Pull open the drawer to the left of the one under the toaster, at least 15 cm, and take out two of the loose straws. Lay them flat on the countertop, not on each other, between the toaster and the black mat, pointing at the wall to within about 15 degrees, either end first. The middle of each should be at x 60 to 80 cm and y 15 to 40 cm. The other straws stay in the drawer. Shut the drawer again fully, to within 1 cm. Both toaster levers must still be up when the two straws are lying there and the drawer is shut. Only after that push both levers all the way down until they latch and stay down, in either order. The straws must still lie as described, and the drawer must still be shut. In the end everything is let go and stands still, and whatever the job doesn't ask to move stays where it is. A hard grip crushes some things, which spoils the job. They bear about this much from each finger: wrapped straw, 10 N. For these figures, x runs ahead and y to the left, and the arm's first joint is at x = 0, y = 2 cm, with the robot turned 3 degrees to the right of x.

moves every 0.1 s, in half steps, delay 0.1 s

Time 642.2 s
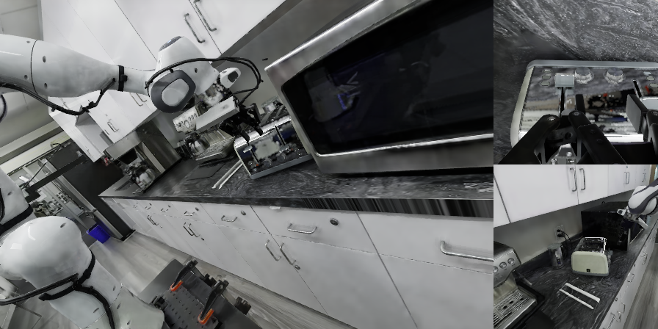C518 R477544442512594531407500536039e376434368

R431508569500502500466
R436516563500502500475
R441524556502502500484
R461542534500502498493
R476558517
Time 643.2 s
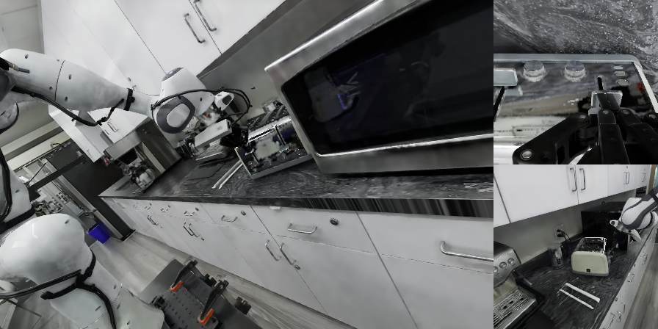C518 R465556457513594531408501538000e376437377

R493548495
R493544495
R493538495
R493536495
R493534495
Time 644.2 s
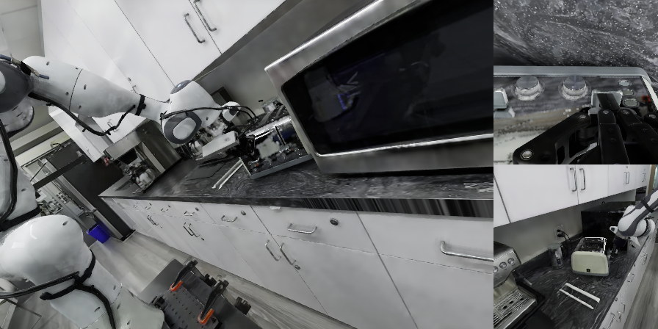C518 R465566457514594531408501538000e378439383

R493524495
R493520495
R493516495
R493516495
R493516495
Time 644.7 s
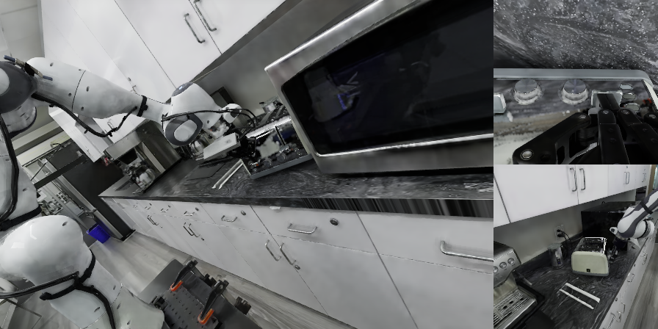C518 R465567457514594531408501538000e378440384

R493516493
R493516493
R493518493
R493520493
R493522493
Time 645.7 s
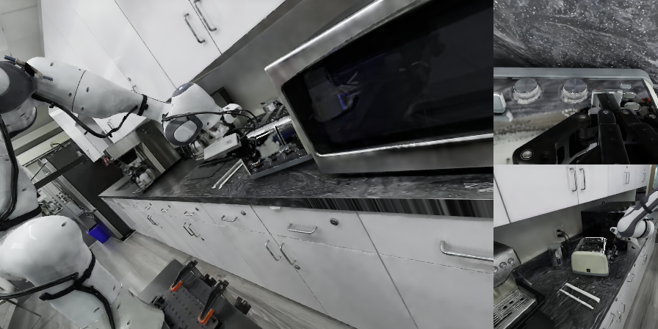C518 R465567457514594532407501538000e378440383

R491526491
R491526491
R491526491
R491526491
R488502481
R483480472
R477454456498498502540
R470428445498500502540
R459406432500500504540
R446392429503500506540
R436384426505500508540
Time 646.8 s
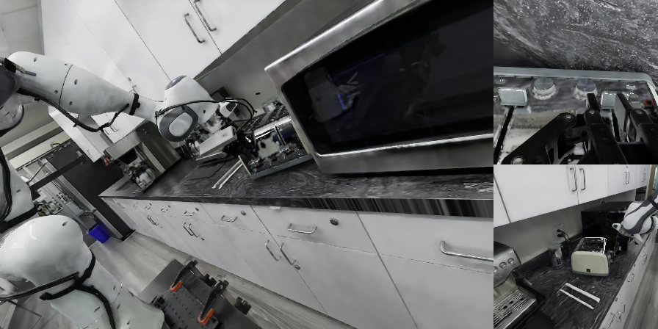C518 R467560451516594529407505536025e376437376

R430382423505500510540
R438412440505502510540
R449444457505502508537
R461474472505502506528
R470494481501502506520
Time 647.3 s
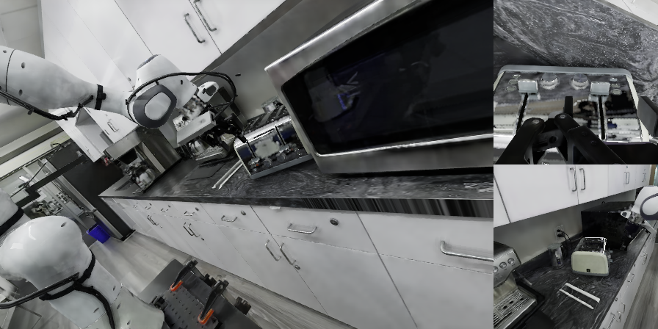C518 R461543442515594531407502536068e370432356

R476500484498502504511
R481500488
R485496489
R487492493
R491492495
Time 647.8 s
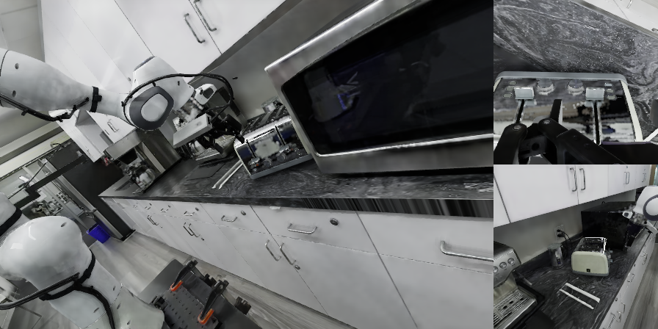C518 R459544440514594531407501537083e369432353

R496494496
hold
hold
R504504502
R504504502
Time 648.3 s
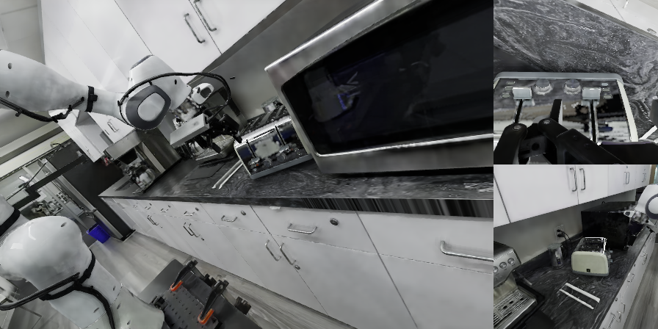C518 R457543439513594531407500537083e368431351

R504504502
R504504502
R504504502
R504504502
R504504502
R504502504
R504502504
R504500504
R504498504
R504496504
R502496504
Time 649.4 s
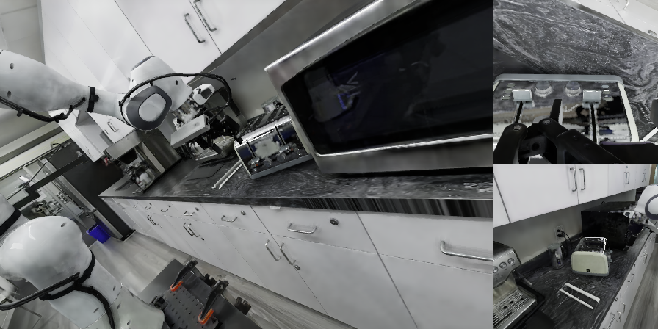C518 R458543439513594531407500537083e368431351

R502498504
hold
hold
hold
hold
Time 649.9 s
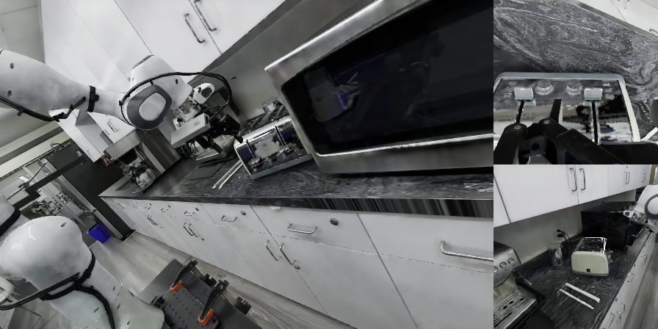C518 R458543440513594531407501537083e368431351

hold
hold
hold
hold
hold
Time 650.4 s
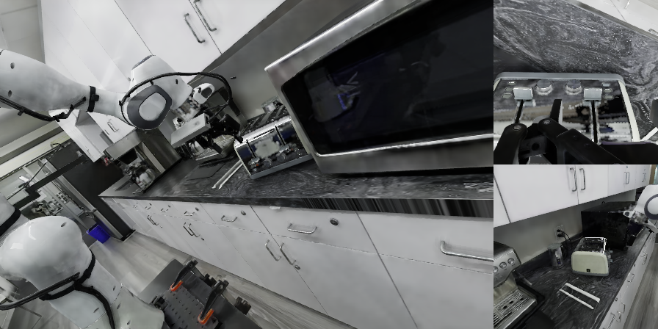C518 R458543440513594531407501537083e369431351

hold
hold
hold
hold
hold
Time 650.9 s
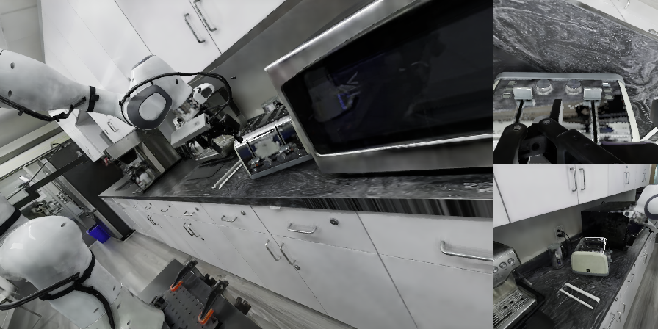C518 R458543440513594531407501537083e369431351

done
